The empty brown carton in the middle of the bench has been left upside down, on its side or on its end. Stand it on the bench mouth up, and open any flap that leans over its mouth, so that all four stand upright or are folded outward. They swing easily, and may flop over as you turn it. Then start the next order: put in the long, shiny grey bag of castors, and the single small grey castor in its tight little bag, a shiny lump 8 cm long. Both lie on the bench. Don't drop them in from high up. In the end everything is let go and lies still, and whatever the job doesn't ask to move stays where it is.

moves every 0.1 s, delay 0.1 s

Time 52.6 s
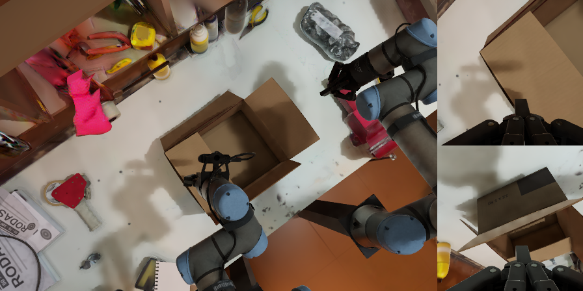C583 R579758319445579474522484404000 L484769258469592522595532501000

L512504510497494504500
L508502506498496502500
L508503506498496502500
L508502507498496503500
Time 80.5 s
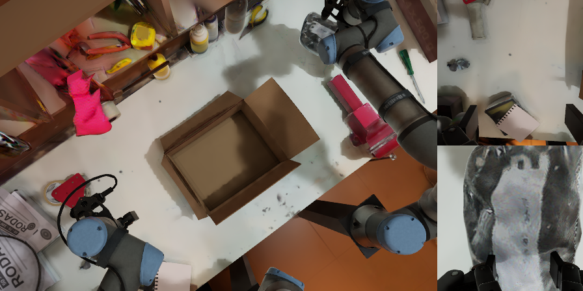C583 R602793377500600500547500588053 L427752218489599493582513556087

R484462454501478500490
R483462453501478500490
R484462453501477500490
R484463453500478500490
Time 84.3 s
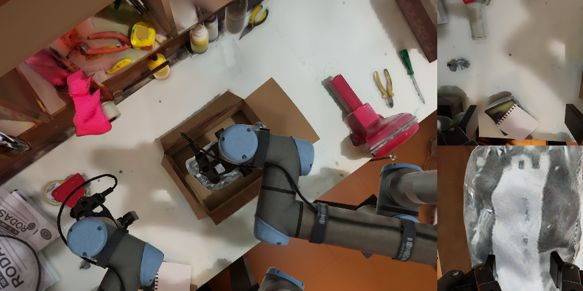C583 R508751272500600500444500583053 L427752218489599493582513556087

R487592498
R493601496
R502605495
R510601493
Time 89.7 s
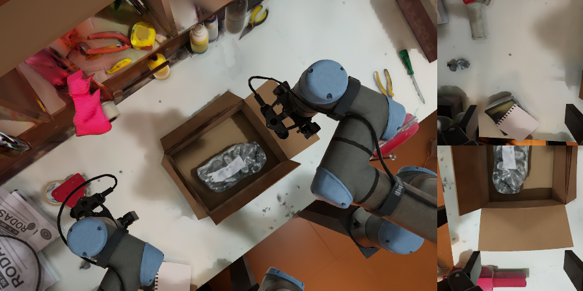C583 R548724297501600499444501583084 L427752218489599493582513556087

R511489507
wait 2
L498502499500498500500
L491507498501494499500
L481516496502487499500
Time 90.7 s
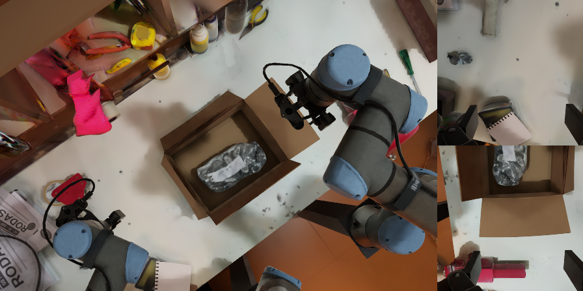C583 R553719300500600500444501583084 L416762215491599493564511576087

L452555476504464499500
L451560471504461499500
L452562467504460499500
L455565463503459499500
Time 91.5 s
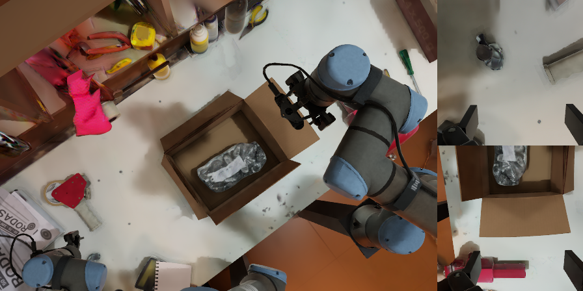C583 R553719300500600500444501583084 L384805191498600497474502597087

L481549468502472499500
L486541472502476499500
L491531479501482499500
L494519486501489499500
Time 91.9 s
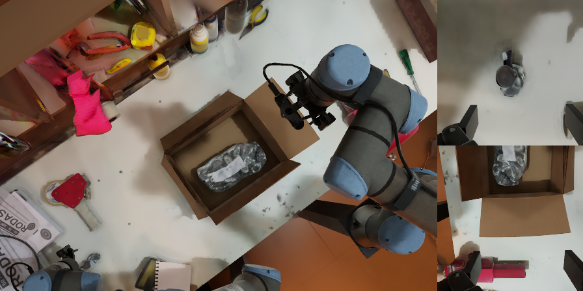C583 R553719300500600500444501583084 L377821180500600500443500582087

L499509495500496499500
L499503499
hold
hold
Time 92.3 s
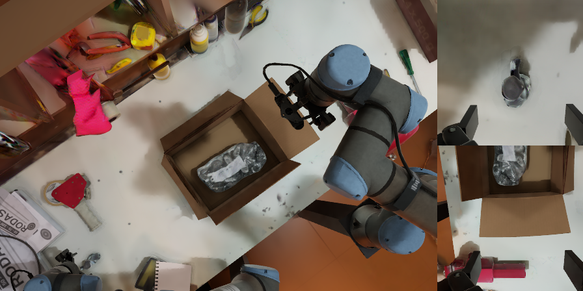C583 R553719300500600500444501583084 L376825178500600500438500578087

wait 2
L501507499500500500491
L502512499500501500491
L502517499500502500492
L502517499
L502517499
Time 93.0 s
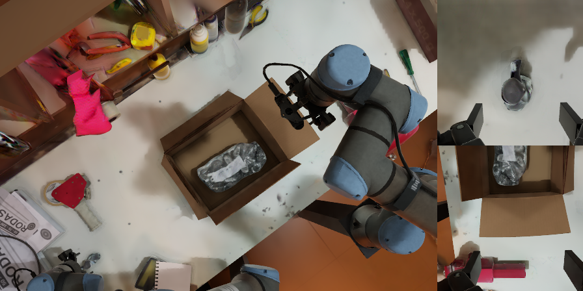C583 R553719300500600500444500583084 L377829178500600500439500579078

L502517498500502500500
L501513498
L501513499
L501513499
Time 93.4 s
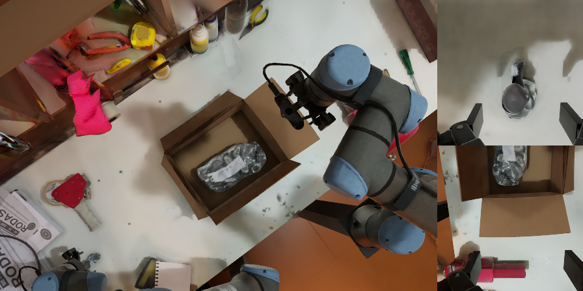C583 R553719300500600500444500583084 L377834177500600500440500580078

L501517499
L500513499
L500510500
L500507500
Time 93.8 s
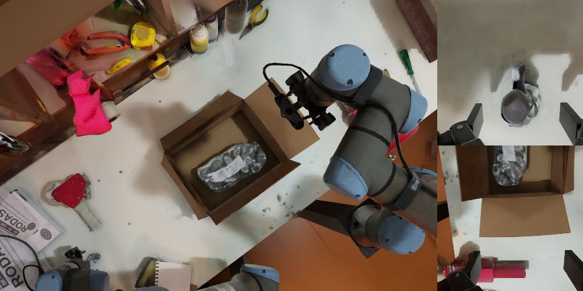C583 R553719300500600500444501583084 L377839177500600500440500580078

L500505500
L500502499
L500501499500500500460
L500501500500500500460
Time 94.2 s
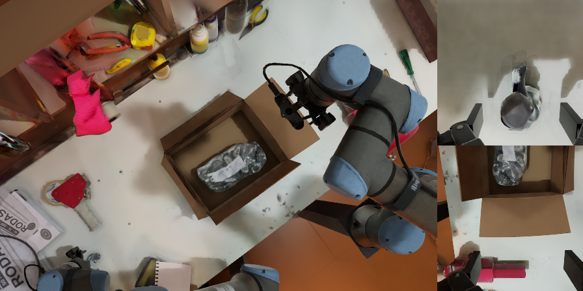C583 R553719300500600500444500583084 L377841177500600500440500580078

L500500500500500500460
L500500500500500500460
L500500499500500500460
L500500500500500500461
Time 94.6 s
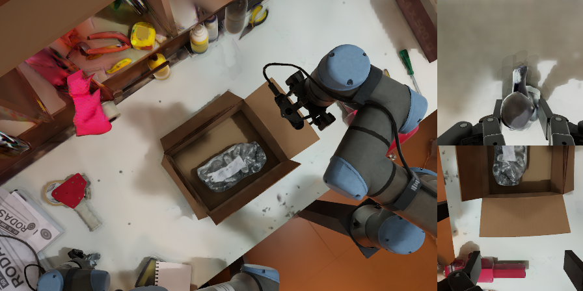C583 R553719300500600500444500583084 L377841177500600500440500580033

L500500500500500500471
L500500500500500500473
L500500500500500500474
L500500500500500500474
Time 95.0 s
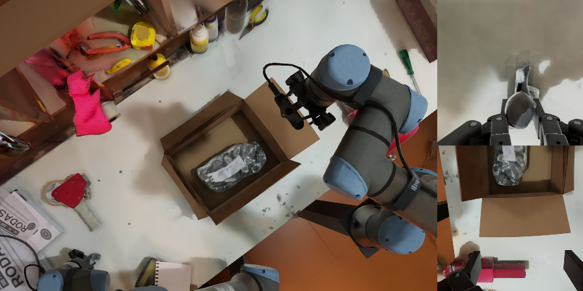C583 R553719300500600500444500583084 L377841177500600500440500580025

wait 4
L500487500
L500475500
L502456502
L504448504
L517446516
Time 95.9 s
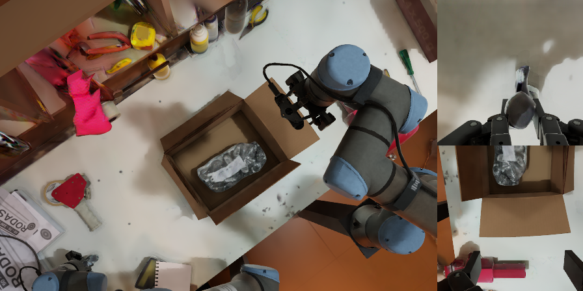C583 R553719300500600500444500583084 L378834177501600500440501580025

L530452525
L539456534506502505490
L538458534513504510490
L538459535512504509490
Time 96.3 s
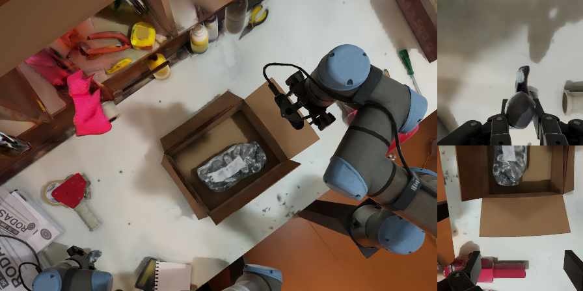C583 R553719300500600500444500583084 L388814186498600504441495581025

L538459534505502504490
L538459533
L539460533
L539460533
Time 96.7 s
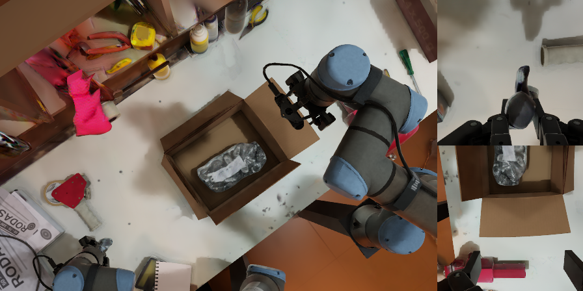C583 R553719300500600500444500583084 L402799199492599511444487582025

L540460534
L526474521
L511488509
hold
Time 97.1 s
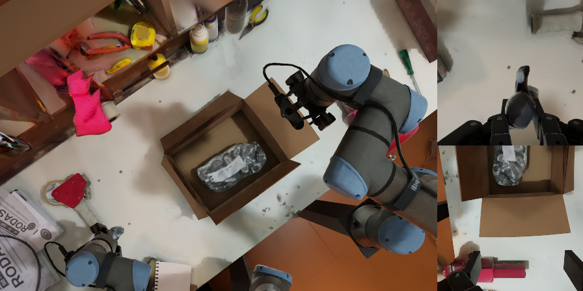C583 R553719300500600500444500583084 L414787209492599511444486582025

hold
L502500505
L510500521
L522500544
L535499566
L550499582499500499490
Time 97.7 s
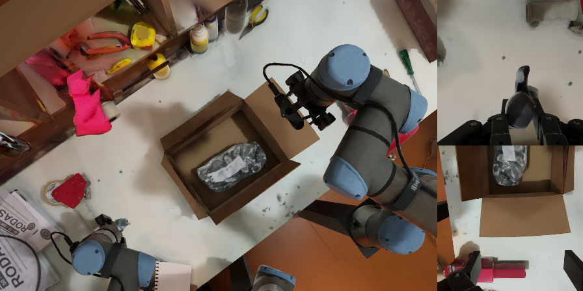C583 R553719300500600500444500583084 L419788218492599511444487582025

L566499592
L582500597
L595500595
L606500590
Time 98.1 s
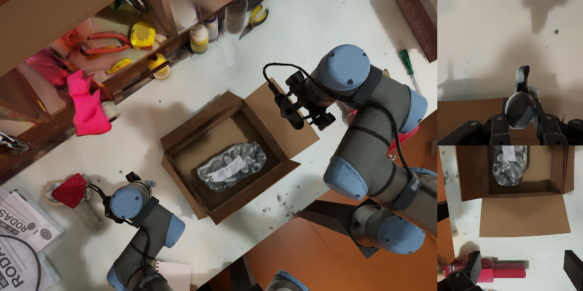C583 R553719300500600500444500583084 L444787251493599510444488582025

L612500579
L613500566
L607500552501500501490
L594500538
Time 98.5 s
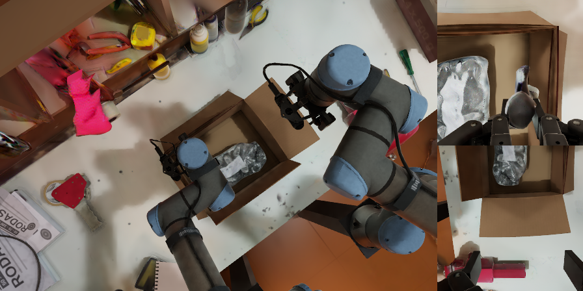C583 R553719300500600500444500583084 L483787279493599510444488582024

L574501526
L546500515
L520500506
L505500501
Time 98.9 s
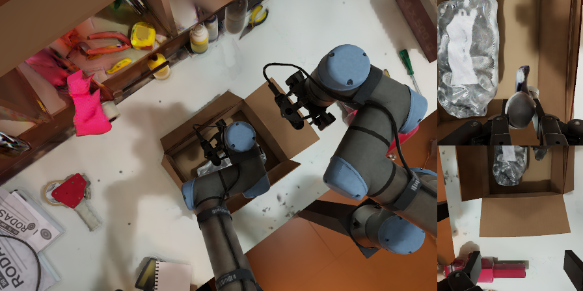C583 R553719300500600500444501583084 L508787288492599511444486582024

hold
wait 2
L500512505
L499543516
L500581526
